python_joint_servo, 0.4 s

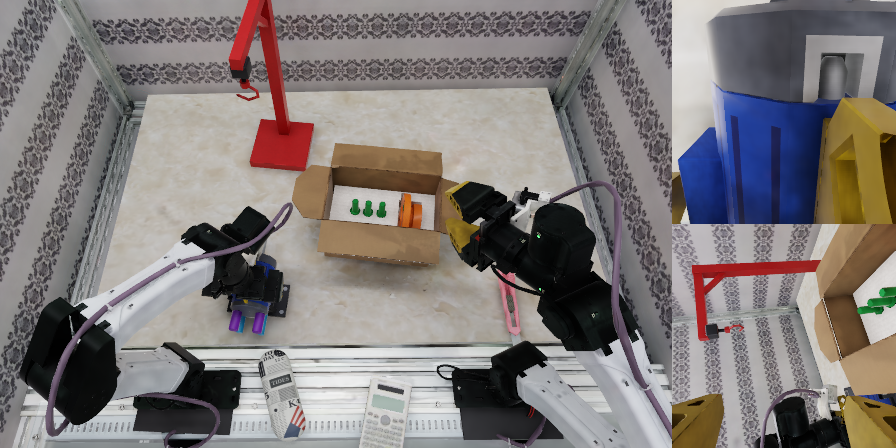R joints 24 35 50 -33 -14 87, 211 -167 323, 75 59 -29, -24 -16 -96, 60. L joints -31 72 45 -57 -2 -28, 177 195 72, 11 -1 -99, -9 -100 0, 92. Camera -169 3 956, 49 2 -87, 0 -100 -2
right.servo_j([0.418, 0.606, 0.875, -0.573, -0.237, 1.522])
right.gripper.move(0.060)
left.servo_j([-0.543, 1.257, 0.782, -0.993, -0.036, -0.488])
left.gripper.move(0.092)

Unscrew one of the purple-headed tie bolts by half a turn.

left.servo_j([-0.545, 1.250, 0.777, -0.977, -0.035, -0.486])
left.gripper.move(0.093)
